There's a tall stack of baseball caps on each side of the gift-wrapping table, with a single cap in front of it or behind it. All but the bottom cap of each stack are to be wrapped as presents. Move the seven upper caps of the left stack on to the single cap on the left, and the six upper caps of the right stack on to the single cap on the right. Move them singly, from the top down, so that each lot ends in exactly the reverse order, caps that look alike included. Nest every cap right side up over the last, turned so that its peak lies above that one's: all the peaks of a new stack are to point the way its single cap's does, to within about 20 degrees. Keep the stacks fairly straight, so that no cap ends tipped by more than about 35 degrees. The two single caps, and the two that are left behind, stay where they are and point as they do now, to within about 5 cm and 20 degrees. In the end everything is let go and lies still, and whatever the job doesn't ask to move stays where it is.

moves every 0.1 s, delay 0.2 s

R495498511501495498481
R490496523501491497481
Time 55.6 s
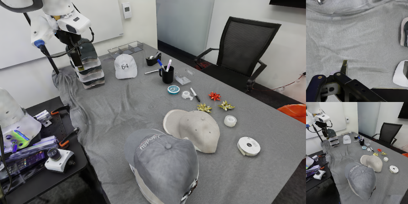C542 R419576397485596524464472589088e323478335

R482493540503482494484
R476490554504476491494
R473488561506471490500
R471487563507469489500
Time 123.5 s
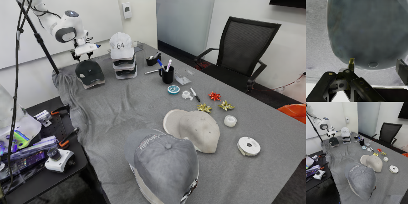C542 R368625504476592530420499440069e368490399

hold
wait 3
R500499499499500500460
R500499499499500500460
R500499499499500500460
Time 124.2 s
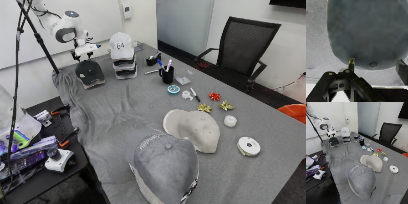C542 R367625504476592530420499440066e368490399

R500499499499501500460
R500499499499501500460
R500499499499501500463
R500499499500501500473
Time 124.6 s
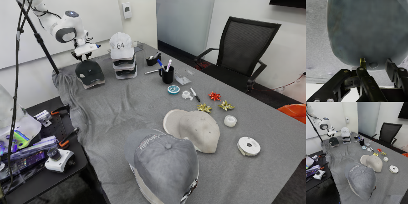C542 R367625504476592530420499440027e368490399

R500499499500501500483
R500499499500500500484
R500499499500500500484
R499499499500500500484
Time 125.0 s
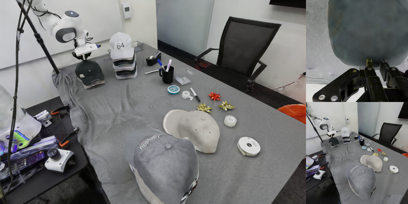C542 R367625504476592530420499440017e367489398

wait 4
R499487499
R499474499
R500452499
R499435498
R501419498
R503410498
R508408499
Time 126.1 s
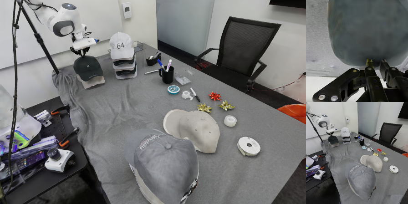C542 R367611505476592531420500440017e362484392

R513409500
R521413504499503501490
R527417508500505501490
R538425515500508501490
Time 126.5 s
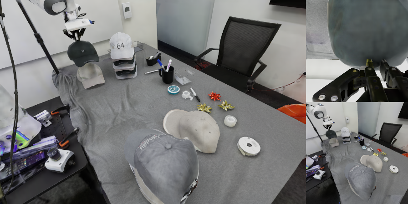C542 R369583506477592531419500441017e354478381

R546431521501511501490
R558445529501513501490
R567457535502513501490
R575476542502513502490
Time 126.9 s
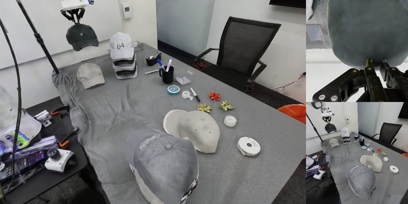C542 R380559510481591536413501450017e353476377

R580491547502513503490
R584504551501514503490
R586510553501514503490
R583515553502513503490
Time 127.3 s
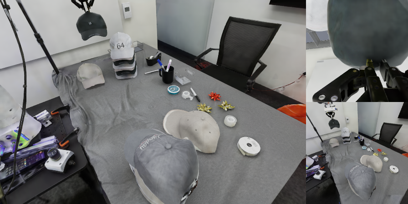C542 R400551519487590542407503464017e360480383

R579518551502512503490
R568527544502509502490
R557534538501507502490
R539542527500504502490
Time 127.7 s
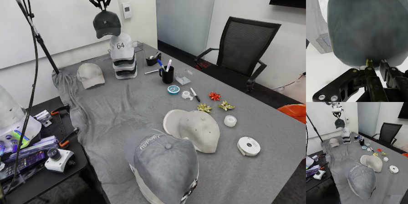C542 R422554531492589545403503477017e372489394

R525546519
R515545512
R511542509
R510536504
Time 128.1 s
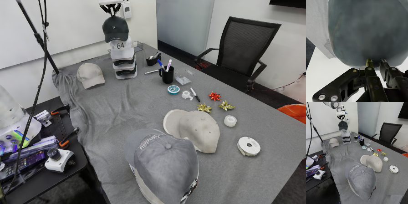C542 R429565535491589545402500480017e378496401

R510534500
R509531497
R509529495501498498490
R509526495502498498490
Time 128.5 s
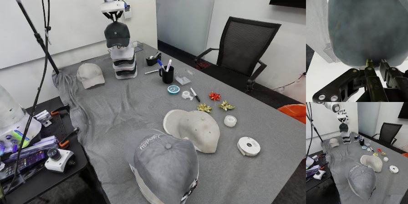C542 R430573536491589545402499482017e379498402

R509524495502498498490
R509519496502498498490
R508514498502498499490
R507511499502498499490
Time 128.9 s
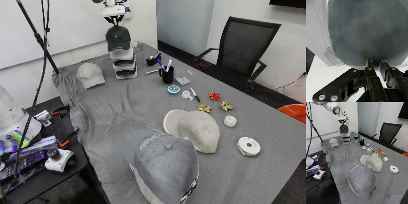C542 R431578535492589544402500482017e380498402

R507509499502498499490
R507509500502498499490
R507509500502498499490
R506508500
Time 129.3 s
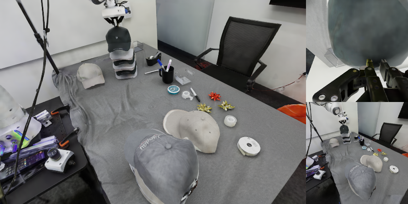C542 R431579534493589545402501482017e380498402

R503506501
R500503502
R498500503
R498498503
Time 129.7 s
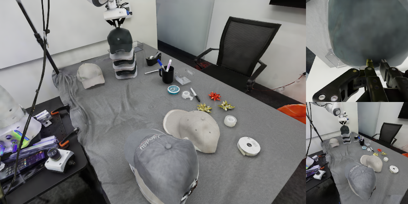C542 R433581534493589545402502481017e381499402

R499498502
hold
hold
hold
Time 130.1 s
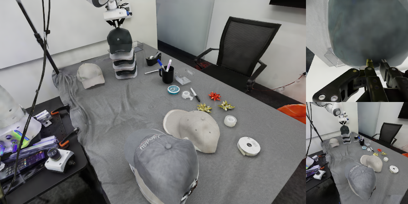C542 R432581534492589546402502480017e381499402

R501499500500500500540
R500498500500500500540
R500497500500500500540
R500497500500500500540
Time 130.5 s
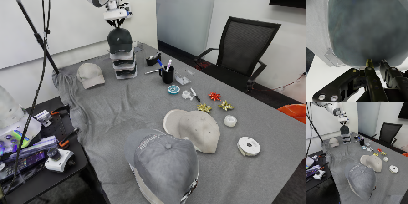C542 R432581534492588546402502480026e381499402

R500486493499500501534
R501475486497501501525
R502460469491504501516
R502449453484508502507
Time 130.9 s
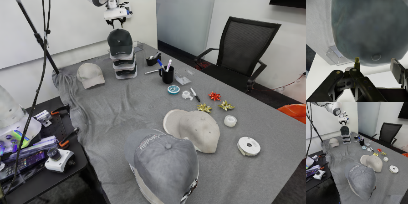C542 R433578535493588547402502481063e380498401

R504454432476513502500
R507464418470516501500
R508485410467519500500
R509501408466520498500
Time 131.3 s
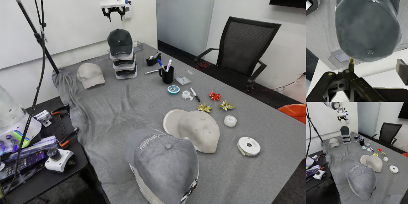C542 R435564521493594533401497487070e378493397

R509515409466521496500
R508522409467522494500
R507527408467522492500
R506527407467522491500
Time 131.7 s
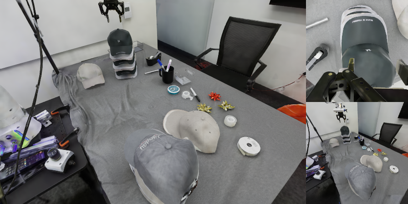C542 R439566496497600503400497505070e374489394

R505526406468521488500
R505524406469520486500
R505523406469520484500
R504521406469519483500
